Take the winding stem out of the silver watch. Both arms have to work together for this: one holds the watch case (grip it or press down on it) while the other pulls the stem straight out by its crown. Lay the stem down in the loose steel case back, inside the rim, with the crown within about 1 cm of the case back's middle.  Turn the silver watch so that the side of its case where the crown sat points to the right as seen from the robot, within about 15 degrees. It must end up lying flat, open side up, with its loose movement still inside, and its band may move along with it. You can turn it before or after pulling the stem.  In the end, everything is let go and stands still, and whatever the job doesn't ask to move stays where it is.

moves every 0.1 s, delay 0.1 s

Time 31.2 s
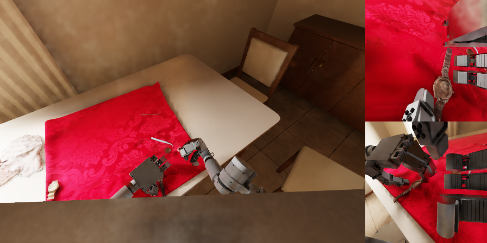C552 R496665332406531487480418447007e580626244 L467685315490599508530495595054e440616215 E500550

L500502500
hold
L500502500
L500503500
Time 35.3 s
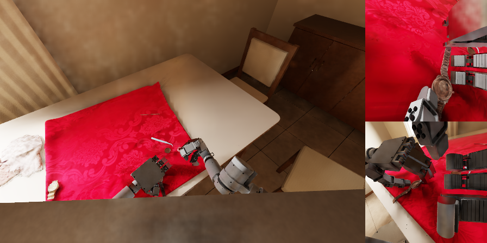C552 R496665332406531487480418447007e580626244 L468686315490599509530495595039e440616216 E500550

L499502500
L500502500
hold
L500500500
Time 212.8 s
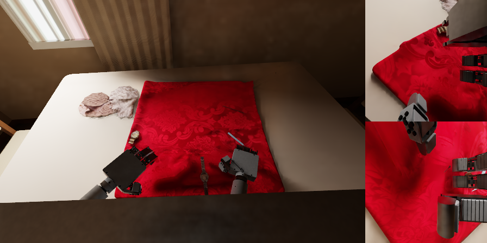C551 R557676322488598513419498441044e585629220 L457658307493600503522499598084e435613196 E500550

R500502497
R501502499
hold
Re496499497
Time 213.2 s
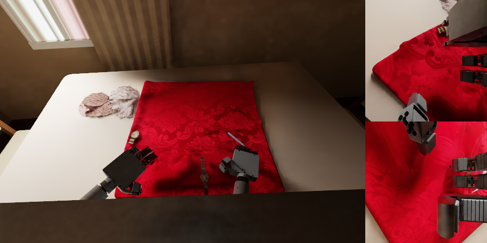C551 R557676322487598514421498439044e587629219 L457658307493600503522499598084e435613196 E500550

Re496499497
hold
hold
R500501499
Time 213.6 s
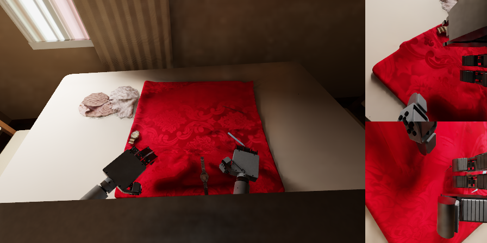C551 R557676322487598514421498439045e586629218 L457658307493600503522499598084e435613196 E500550

R500501499
R500501500
R500501500
R499499500
R500497501
R498497503499501500500
R495498505
R494498506500502501500
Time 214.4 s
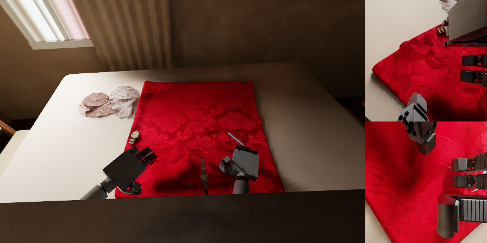C551 R556675322487598512421497439044e585628219 L457658307493600503522499598084e435613196 E500550

R495499505
R498500503
R497500502500501500500e490497500
R496500502500502500500e487496501
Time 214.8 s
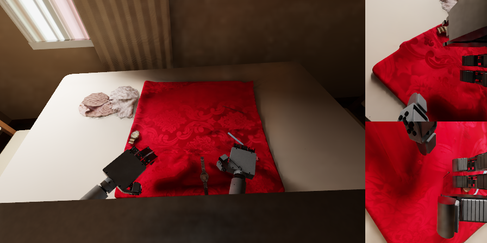C551 R555675324487598513419497441044e581628220 L457658307493600503522499598084e435613196 E500550

R495500502
R496501502500501500500
R497501502
R497501502500501500500
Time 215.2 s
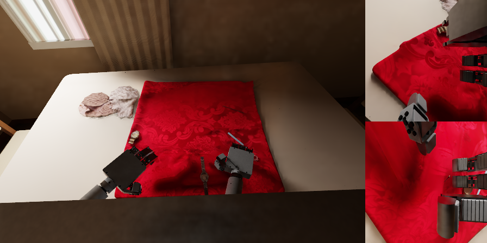C551 R552675324487598512419496442044e578627221 L457658307493600503522499598084e435613196 E500550

R497501502
R497500502500501500500
R497500501
R498500501
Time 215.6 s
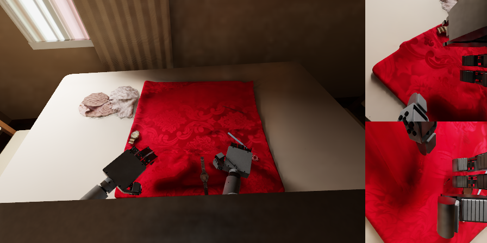C551 R551675325487598512418496443044e576627222 L457658307493600503522499598084e435613196 E500550

R498501501500501500500
R498502500
R498502500
R498502500
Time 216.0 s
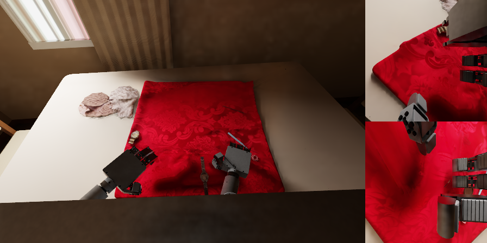C551 R550675325487598513418496443044e575626223 L457658307493600503522499598084e435613196 E500550

R498501500
R498501500e502502506
Re503503506
R499502500
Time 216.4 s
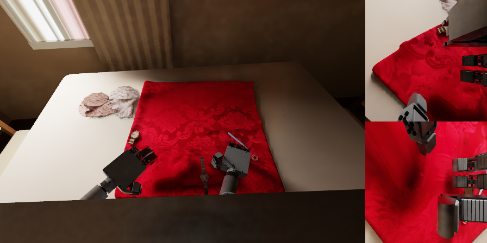C551 R550675325487598513417496444044e575627224 L457658307493600503522499598084e435613196 E500550

R500503500
R500503500
hold
hold
